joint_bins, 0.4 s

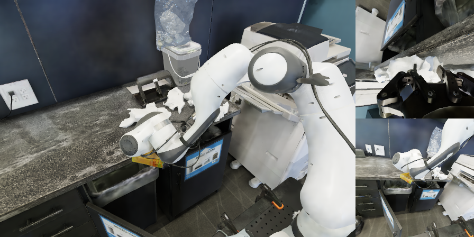R joints -7 42 41 -110 -93 105 135, 633 164 41, 52 -60 -61, 74 67 -3, 51. Camera -33 499 737, 66 -42 -62, -53 -85 1

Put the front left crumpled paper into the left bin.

126 128 130 127 127 129 127 1
